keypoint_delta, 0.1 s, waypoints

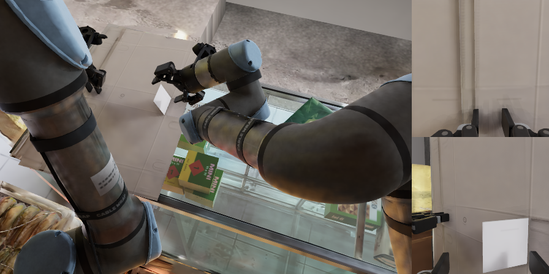R -126 721 593, -72 67 21, 64 75 -17, 88. L -365 785 656, 6 100 -1, 96 -6 -26, 29. Camera 811, 0 86 52, 100 0 0

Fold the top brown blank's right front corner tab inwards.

R516500484501502501502501499 L500500500504500499496500501
